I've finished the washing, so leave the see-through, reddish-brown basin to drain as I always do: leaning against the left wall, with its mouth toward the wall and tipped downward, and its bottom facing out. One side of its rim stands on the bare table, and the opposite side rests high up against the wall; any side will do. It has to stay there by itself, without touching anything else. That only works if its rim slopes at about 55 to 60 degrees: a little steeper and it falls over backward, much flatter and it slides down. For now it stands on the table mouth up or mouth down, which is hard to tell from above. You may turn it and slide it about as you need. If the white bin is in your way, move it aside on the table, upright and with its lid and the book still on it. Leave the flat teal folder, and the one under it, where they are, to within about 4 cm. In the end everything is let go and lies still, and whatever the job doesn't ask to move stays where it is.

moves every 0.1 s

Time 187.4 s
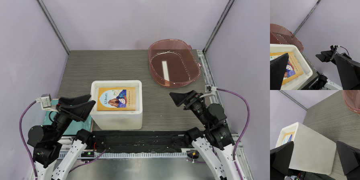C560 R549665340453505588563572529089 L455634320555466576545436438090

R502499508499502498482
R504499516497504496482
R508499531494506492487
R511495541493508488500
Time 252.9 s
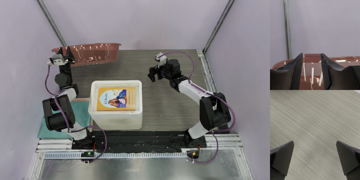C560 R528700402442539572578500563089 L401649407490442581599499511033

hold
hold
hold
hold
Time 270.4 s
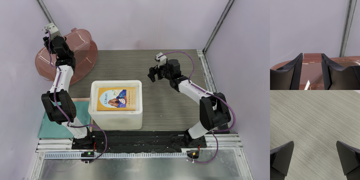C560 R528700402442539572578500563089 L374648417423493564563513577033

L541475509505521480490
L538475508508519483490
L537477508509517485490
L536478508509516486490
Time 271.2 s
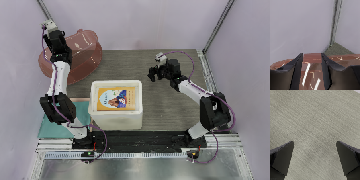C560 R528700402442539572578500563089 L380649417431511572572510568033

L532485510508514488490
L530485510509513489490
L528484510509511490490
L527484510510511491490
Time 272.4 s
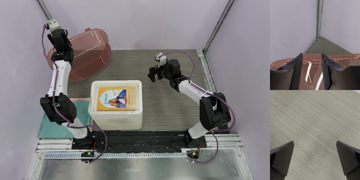C560 R528700402442539572578500563089 L389651421443518580582500558033

L495480497507498501490
L488478495507496503490
L488477494506495504490
L490478495506496504490
L490478495506496504490
L491478496506496504490
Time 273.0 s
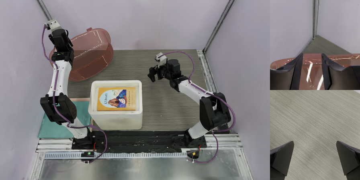C560 R528700402442539572578500563089 L391652422445519581583498556033

L492479496506496504490
L492480496506496503490
L494481497506497502490
L496484497505498501490
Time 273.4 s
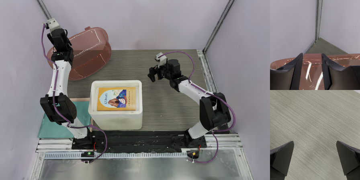C560 R528700402442539572578500563089 L388649421442515580581499559033

L499488498504500501490
L501492498
L502496498
L502499498
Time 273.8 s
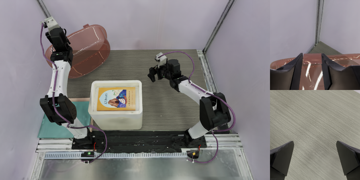C560 R528700402442539572578500563089 L388646421441512580581498559033

L502502500
L502505501
L501506502
L501507502
L501506501
L501506501
L501506501
L501506501
L504505497498502499490
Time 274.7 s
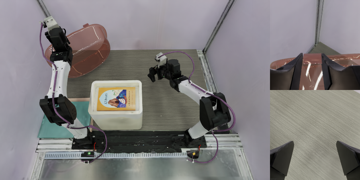C560 R528700402442539572578500563089 L388645420442511580581498559033

L507504493498504499490
L512503486498507499490
L516499479499510499490
L520496472500512500490
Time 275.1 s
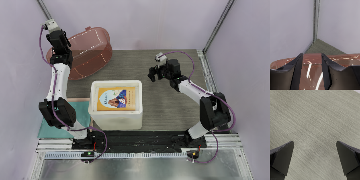C560 R528700402442539572578500563089 L391646417447513584584498554033

L521495469500514500490
L521499469499515500490
L520503470498515500490
L519510471497515500490
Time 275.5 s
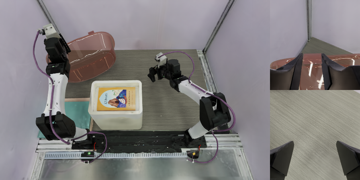C560 R528700402442539572578500563089 L397643406458510590590496543033

L519516472495515500490
L517522476495515500490
L515525481495515499490
L512529489495512499490
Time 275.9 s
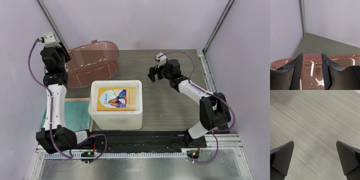C560 R528700402442539572578500563089 L400645397468510594595496532033

L509530497495509499490
L506526506496506500490
L503521512497504500490
L499512519498500500490
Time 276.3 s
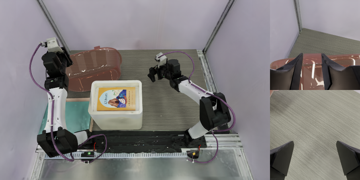C560 R528700402442539572578500563089 L402652395475513596596497526033

L498512524497496499490
L495512532495493499490
L494510537493490498490
L490509540491487498490
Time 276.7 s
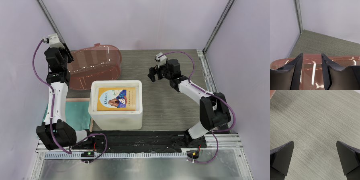C560 R528700402442539572578500563089 L401652403471514595595497530033

L485510540491484497490
L480512538490482496490
L478514536490480495490
L475516533490479495490
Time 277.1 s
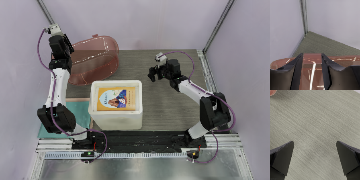C560 R528700402442539572578500563089 L398651414461519590591498541033

L473519530491479495490
L470524525490478494490
L469527522490478494490
L465530517490477494490
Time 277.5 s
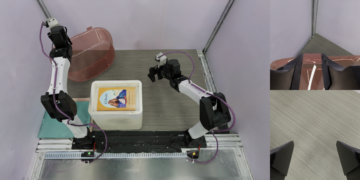C560 R528700402442539572578500563089 L389651425445524580582496558033

L462534513490476494490
L458538506489475494490
L455542501488475494490
L455546494487475494490
